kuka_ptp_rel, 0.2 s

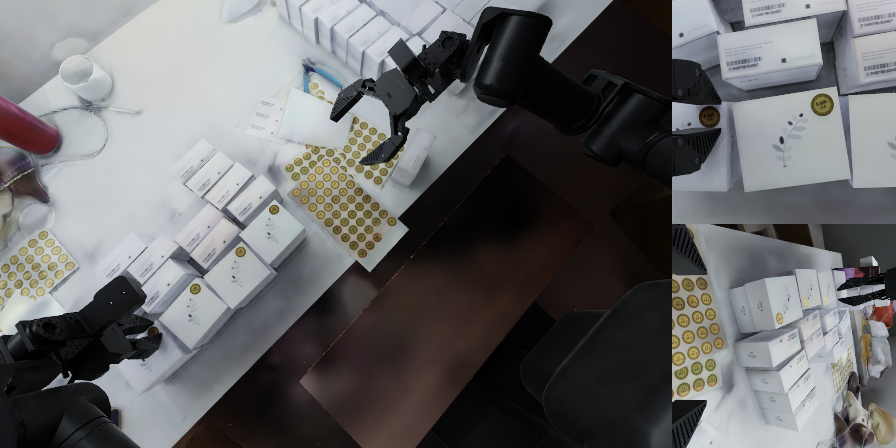R joints -37 -29 28 -99 -18 47 59, 542 -8 133, 19 83 -53, 97 -25 -6, 108. L joints -91 50 -93 -36 2 -16 -86, 539 505 107, 0 0 -100, -100 5 0, 22. Camera 341 207 763, 15 -15 -98, -70 -71 0

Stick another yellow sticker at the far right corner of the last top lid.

L: PTP_REL {A1 -0.02, A2 0.01, A3 -0.02, A4 -0.07, A5 0.03, A6 0.03, A7 0.02}
L: GRIP(35.2)
